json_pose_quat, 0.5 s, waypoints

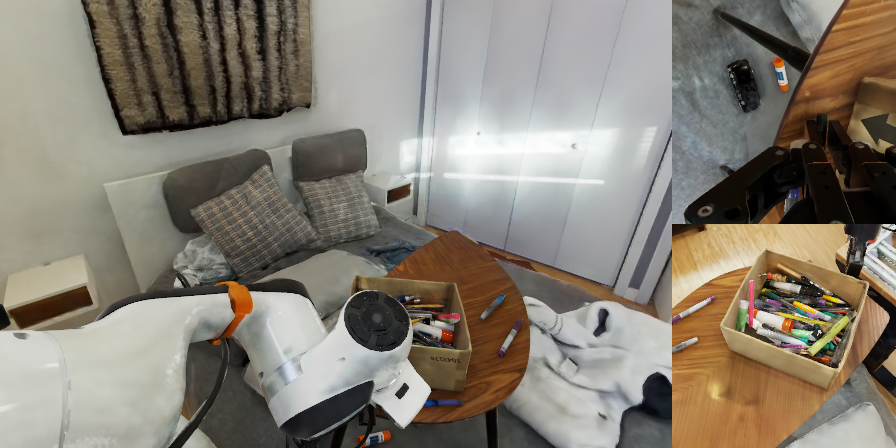R 310 -113 27, 35 27 -90, 73 52 44, 8. Camera -60 -333 586, 73 52 -45, 57 -82 -3
{"arm": {"position": [0.310, -0.113, 0.027], "rotation": [0.097, 0.445, 0.867, 0.205], "gripper": 0.008}}

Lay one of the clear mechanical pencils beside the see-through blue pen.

{"arm": {"position": [0.312, -0.113, 0.022], "rotation": [0.108, 0.447, 0.863, 0.208], "gripper": 0.000}}
